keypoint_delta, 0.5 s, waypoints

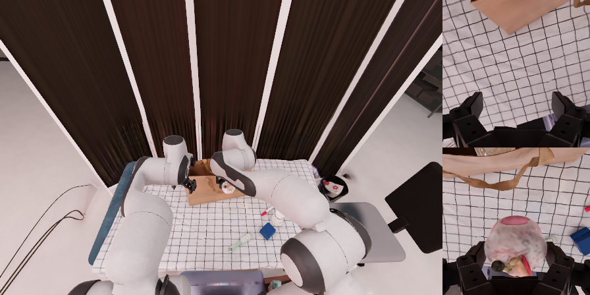R 60 822 537, -1 99 -14, 100 3 9, 67. L -167 795 497, -2 100 -1, 96 2 -28, 77. Camera 1129, 2 71 70, 100 -3 0

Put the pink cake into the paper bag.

R439458601543504522462500525 L408492409504498480505502521
